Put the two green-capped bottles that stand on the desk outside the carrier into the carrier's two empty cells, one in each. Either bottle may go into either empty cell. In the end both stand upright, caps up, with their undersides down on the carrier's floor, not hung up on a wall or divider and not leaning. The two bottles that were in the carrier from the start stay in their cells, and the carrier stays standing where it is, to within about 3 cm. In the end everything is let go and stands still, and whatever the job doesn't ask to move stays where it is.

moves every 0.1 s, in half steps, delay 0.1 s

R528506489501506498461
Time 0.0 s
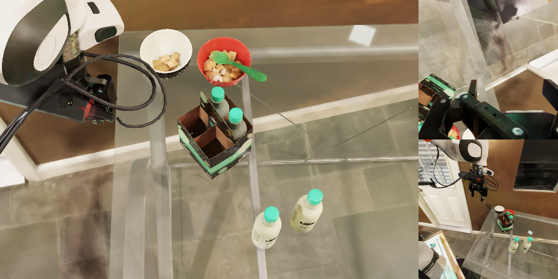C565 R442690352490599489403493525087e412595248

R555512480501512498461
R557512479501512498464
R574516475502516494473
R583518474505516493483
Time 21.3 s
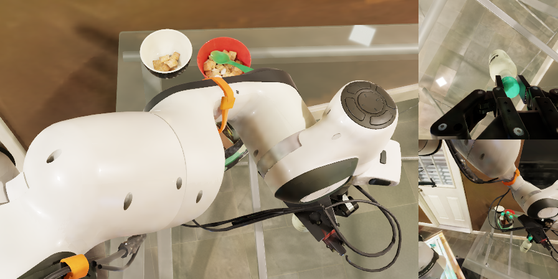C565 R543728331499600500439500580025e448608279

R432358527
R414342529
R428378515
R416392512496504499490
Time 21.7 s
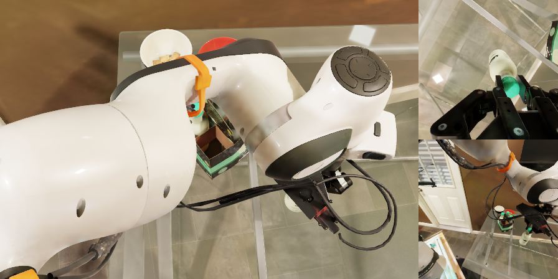C565 R535710338499600503438498578025e441604275

R406402509494504500490
R399414510494504500490
R398420514494504500490
R402426514494506498490
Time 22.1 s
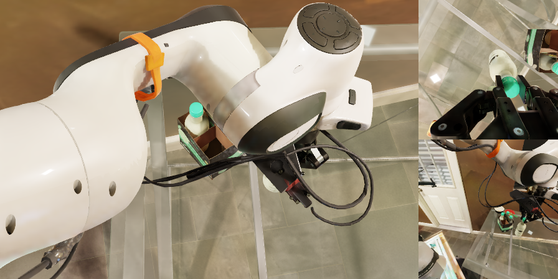C565 R525701342499600503438497578025e434600269

R429446500493506497490
R430454503493506497490
R428460509493506497490
R420460518493504497490
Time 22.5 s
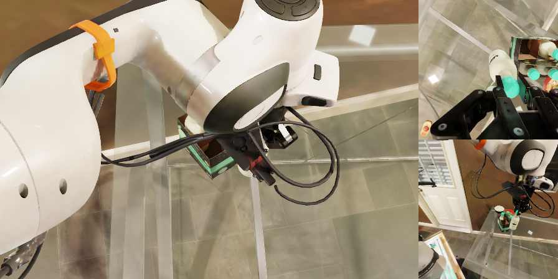C565 R514694346499600503438497578025e429598265

R435464511493504497490
R436470520493504497490
R442478523495506496490
R445482526493506495490
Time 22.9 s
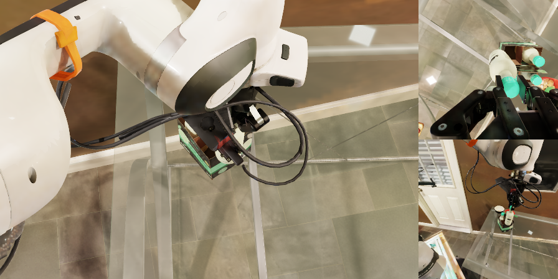C565 R503692353498600503438497578025e425597264

R449484525493506495490
R467484513495506496490
R486490509495506496490
R500494506495506496490
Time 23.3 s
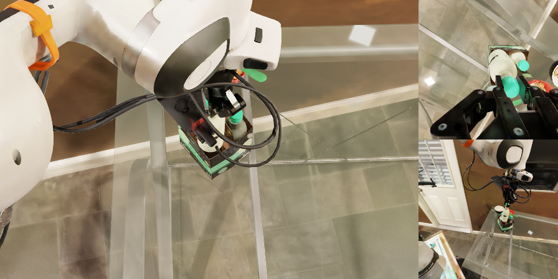C565 R496692358498600502438497578025e425597264

R506498511495506496490
R508502514495504496490
R509502521495504496490
R510500523496504494490
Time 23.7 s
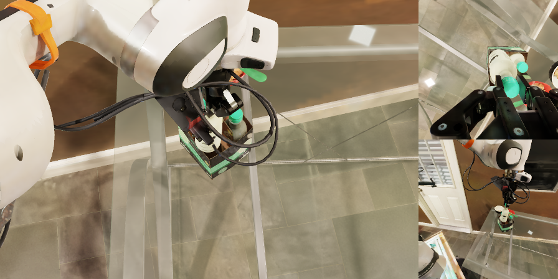C565 R496694358497600501438497578025e425597265

R513496527498506495490
R513494527498506495490
R515490523498506495490
R512488518498506495490
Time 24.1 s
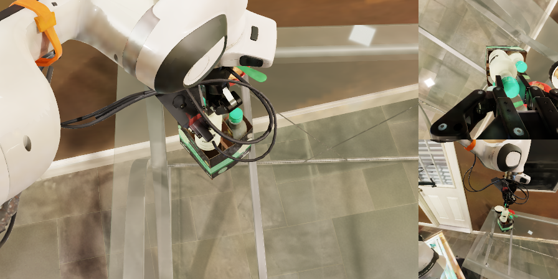C565 R496696360498600501438498578025e426598267

R512486513498506495490
R511484511498504495490
R511484511498504495490
R511484511498504495490
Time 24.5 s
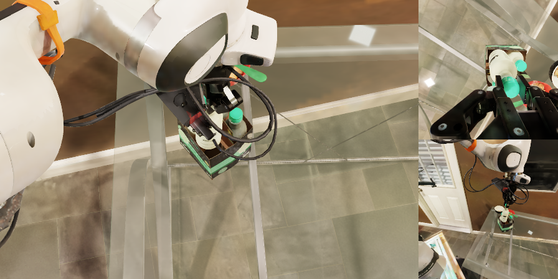C565 R496696361498600501438498579025e426598268

R510486508498504495490
R507490503
R503496499
R500500496
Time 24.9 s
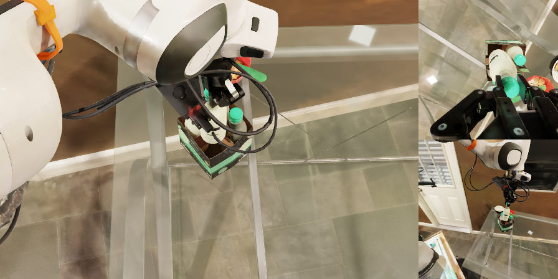C565 R497694363500600501439499580025e426598268

R500500494
R500500496
R500498496
R500498496
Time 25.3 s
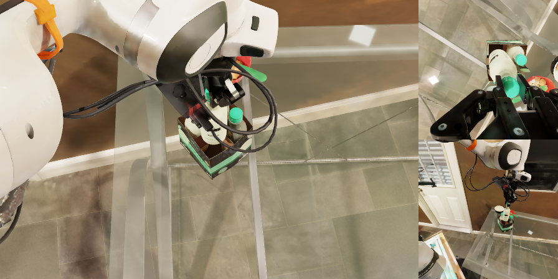C565 R497694363500600501440500580025e427598268

R499500497
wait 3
R501510503
R503522508
R503534508
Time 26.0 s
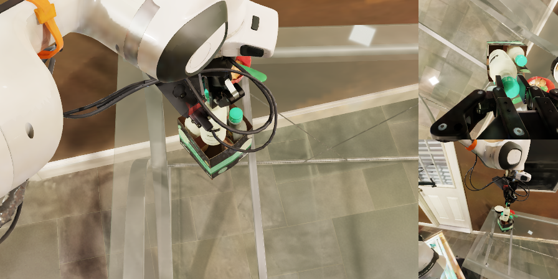C565 R497694362500600500440500580025e427598269

R503542508
R505546508
R505548508
R502548505
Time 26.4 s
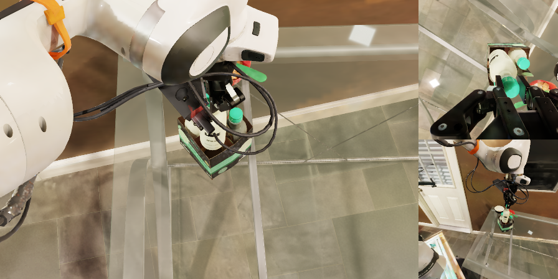C565 R497699363499600498440501580025e428599271

R500550504
R499566502
R498582499
R496592499
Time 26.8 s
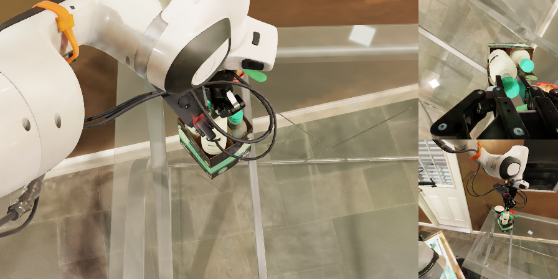C565 R498706363499600498440501580025e430600273

R496590499
R496580499
R496554500
R496542500
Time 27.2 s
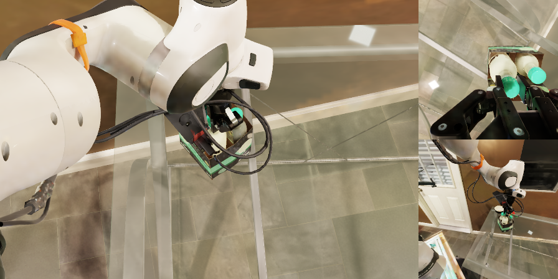C565 R498719363499600497440502580025e432601277

R496534500
R496532500506500500490
R496530500
R496530500
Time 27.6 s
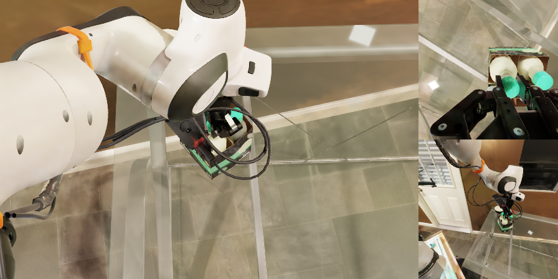C565 R498723363500600497440502580025e434602279

R496528500506500500490
R494528500506500500490
R494526500506500500490
R494522500506500500490
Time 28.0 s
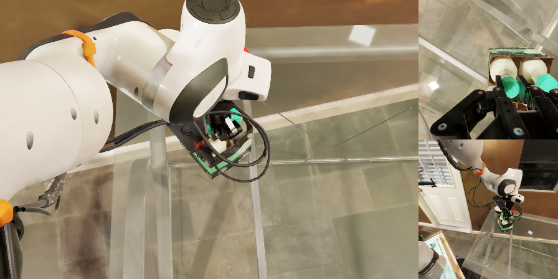C565 R498727363500600497440502580025e434603281

R494516500506500500490
R494510500506500500490
R492508499506500500490
R492506499506500500490
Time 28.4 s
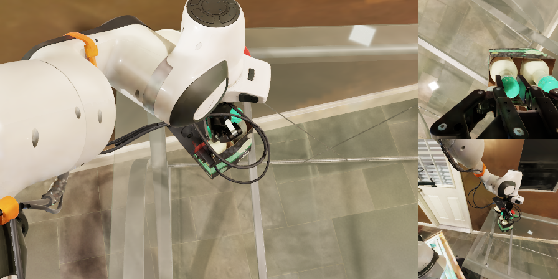C565 R498728363500600497440502580025e435604281

R493504497506500500490
R493502497
R493502495
R495502496
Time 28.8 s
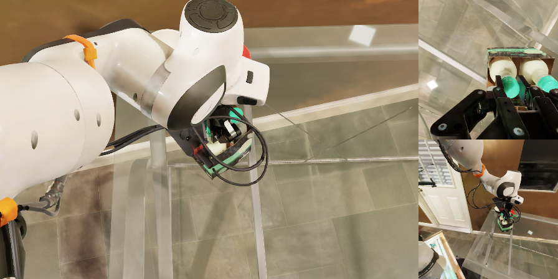C565 R498729363500600499440501580025e435603281

R495502496
R496502499
hold
hold
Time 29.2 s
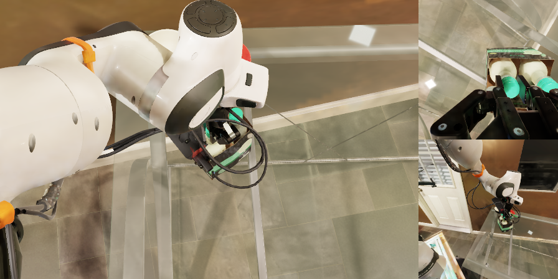C565 R497729363500600500440500580025e434603280

hold
R498500499500500500523
R498500499500500500523
R498500499500500500523
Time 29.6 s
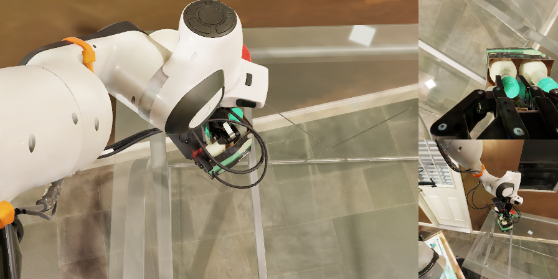C565 R497729363500600500440500580029e434603280

R500498500500500500515
R501472503500500500507
R503450503
R502406501
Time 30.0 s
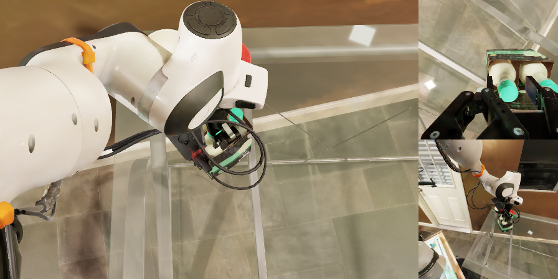C565 R497729362500600501440499580048e434603279

R500370500
R501360498497500501539
R503364499496500500539
R503408497496500500536
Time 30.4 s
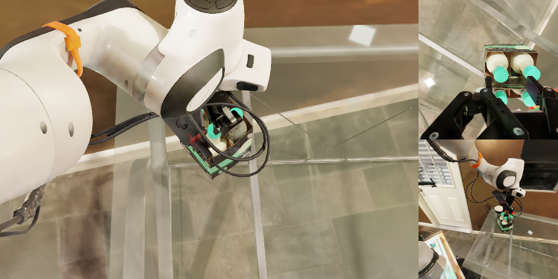C565 R497713363500600502440498580055e430600274

R506452496494500500527
R508486497494500500519
R508500497494500500510
R510502497494500500500
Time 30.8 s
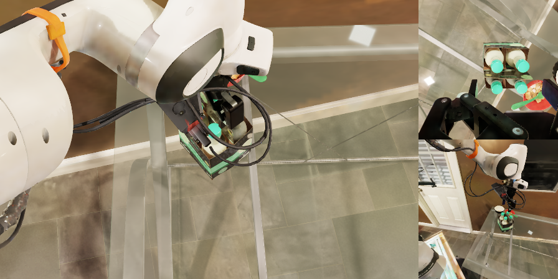C565 R496704363499600503439497579087e428598270

R510502497494500500500
R509502499494500500500
R513500501
R512500502
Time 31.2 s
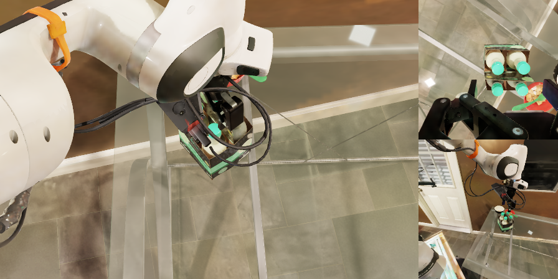C565 R496704362499600501439498579087e428599270

R510500502
R506500500
hold
hold
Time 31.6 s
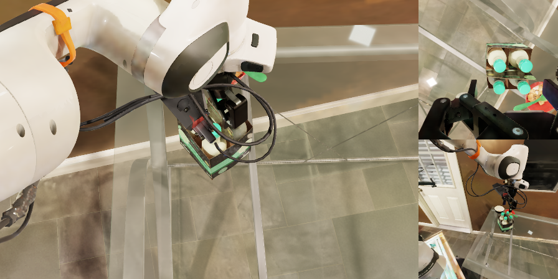C565 R497704363499600500439500579087e429599272

hold
R496498499
R496498499
R496498499
hold
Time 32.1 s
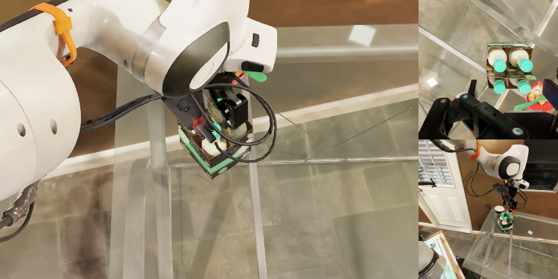C565 R498704363499600500439500579087e429599272

hold
hold
hold
hold
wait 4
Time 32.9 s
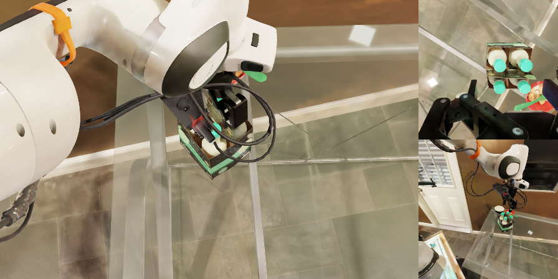C565 R497704363499600500439500580087e429599272

hold
hold
hold
hold
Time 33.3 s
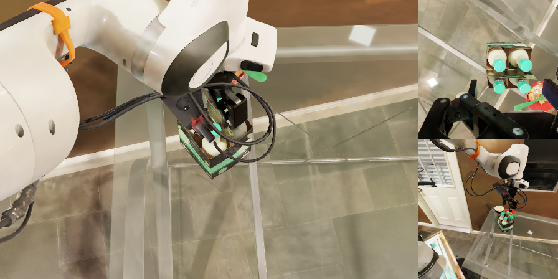C565 R497704363499600500439500580087e429599271

hold
hold
hold
hold
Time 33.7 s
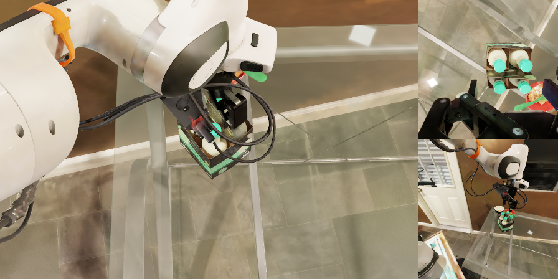C565 R497704363499600500439500580087e429599271

done
